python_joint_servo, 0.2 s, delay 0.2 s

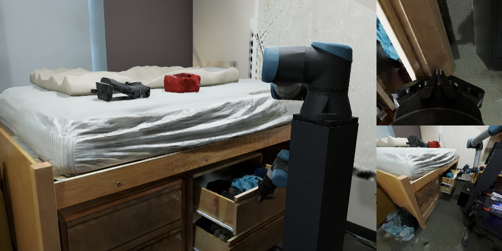R joints -230 15 95 -212 -67 50, 451 -177 -507, 43 11 -90, -90 15 -41, 2. Camera -623 848 203, 85 -48 -22, -49 -87 0
arm.servo_j([-4.016, 0.260, 1.651, -3.698, -1.161, 0.873])
arm.gripper.move(0.002)

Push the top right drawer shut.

arm.servo_j([-3.828, 0.255, 1.442, -3.610, -1.167, 1.084])
arm.gripper.move(0.001)
